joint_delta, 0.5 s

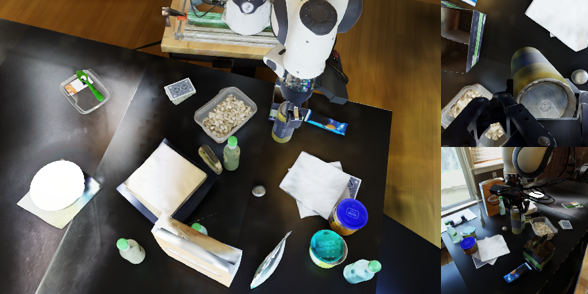R joints 17 3 -1 -139 1 141 100, 471 133 215, -1 1 -100, 100 10 -1, 57. Camera 970 6 1001, -44 -5 -89, -10 99 0

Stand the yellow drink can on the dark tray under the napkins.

R490464483495495468477460
